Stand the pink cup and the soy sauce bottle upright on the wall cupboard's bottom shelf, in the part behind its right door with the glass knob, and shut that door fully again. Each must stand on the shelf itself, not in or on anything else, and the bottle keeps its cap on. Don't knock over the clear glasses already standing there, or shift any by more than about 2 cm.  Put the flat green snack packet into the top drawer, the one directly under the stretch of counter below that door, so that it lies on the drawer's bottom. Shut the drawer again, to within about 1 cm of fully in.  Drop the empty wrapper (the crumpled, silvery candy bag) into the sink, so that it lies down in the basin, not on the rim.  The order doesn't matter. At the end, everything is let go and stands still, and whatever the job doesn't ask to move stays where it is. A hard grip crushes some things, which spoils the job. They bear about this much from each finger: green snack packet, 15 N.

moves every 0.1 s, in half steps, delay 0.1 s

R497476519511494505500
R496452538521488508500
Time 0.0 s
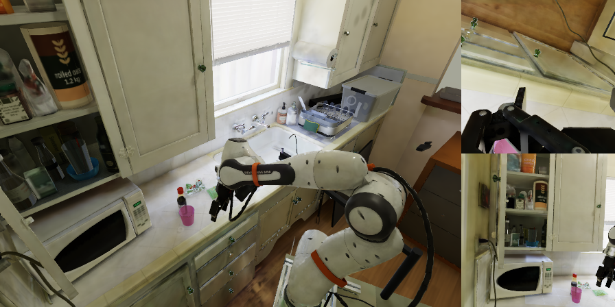C535 R485701422479596480456472415089e589611359

R493410571539478515500
R492374595554470523500
R495350607563466525500
R498340609568464526500
R504338607570466522500
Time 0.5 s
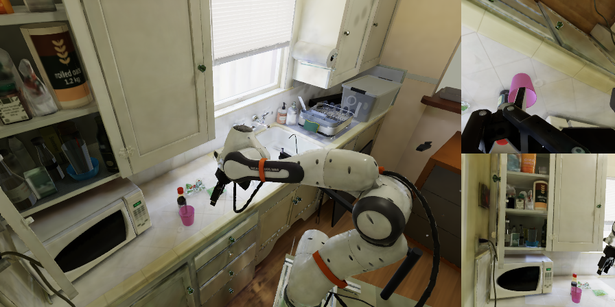C535 R483681438468595504473495404089e594613356

R505338606571466518500
R506338604573468515500
R506338602576468514500
R508336598577470512500
R511336598576472509500
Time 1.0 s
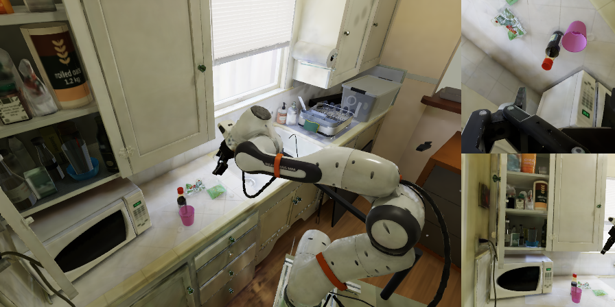C535 R482654455454582534489533406089e600616353

R513334594577474508500
R514332592578476506500
R514330588579480504500
R514328583580482502500
R514328579580484501500
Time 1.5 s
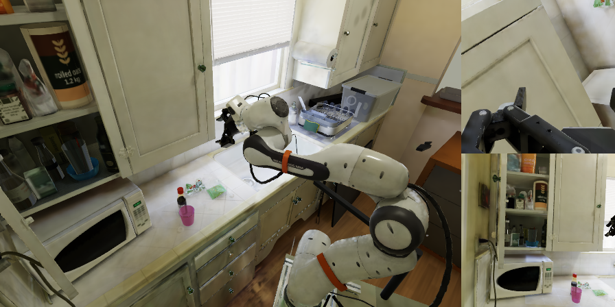C535 R484623471442554560497573431089e602617353

R512326578580486501500
R509330574577490499500
R506334572575492498500
R501352564567494496500
R498368557561496495500
